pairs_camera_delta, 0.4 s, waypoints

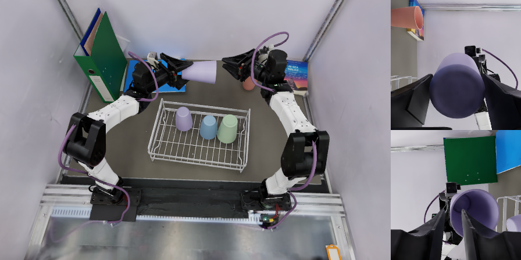R 115 -254 851, -70 -56 44, 9 54 83, 25. L -25 -234 884, 74 -56 37, 4 -51 -86, 70. Camera 970, 0 -47 -88

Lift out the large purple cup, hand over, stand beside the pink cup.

R: position x=-1 y=-9 z=-11 rotation rx=+3.9 ry=+1.1 rz=+0.6 grip=+1 | L: position x=-3 y=-7 z=-9 rotation rx=+1.2 ry=+1.4 rz=-1.8 grip=-40
